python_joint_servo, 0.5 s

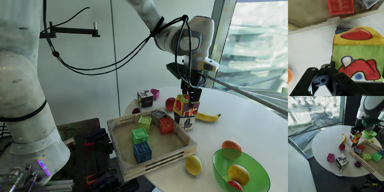R joints 13 18 -13 -117 6 135 10, 594 7 143, 0 0 -100, 21 98 0, 71. Camera 189 -450 480, 33 81 -48, 93 -36 2
arm.servo_j([0.229, 0.317, -0.224, -2.047, 0.104, 2.354, 0.175])
arm.gripper.move(0.071)

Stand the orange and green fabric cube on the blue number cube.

arm.servo_j([0.229, 0.316, -0.224, -2.048, 0.104, 2.354, 0.175])
arm.gripper.move(0.088)
